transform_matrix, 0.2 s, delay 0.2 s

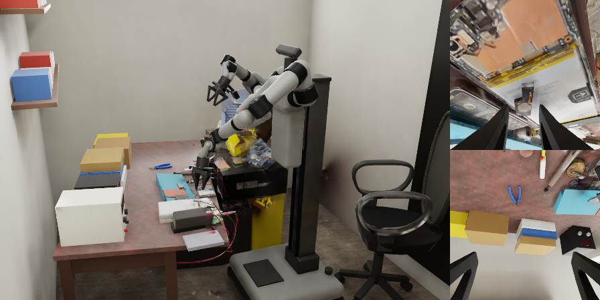R 274 -246 329, 56 1 -83, -3 100 -1, 89. L 435 49 21, 22 27 -94, -77 64 1, 28. Camera 925 1694 822, -33 -88 -34, -94 35 0
right matrix: -0.828 -0.029 0.559 0.274 -0.030 1.000 0.008 -0.246 -0.559 -0.011 -0.829 0.329; gripper: 0.089
left matrix: -0.607 -0.765 0.215 0.435 -0.717 0.644 0.268 0.049 -0.344 0.008 -0.939 0.021; gripper: 0.028

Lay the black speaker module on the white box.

left matrix: -0.607 -0.764 0.218 0.435 -0.716 0.645 0.268 0.049 -0.346 0.006 -0.938 0.020; gripper: 0.000
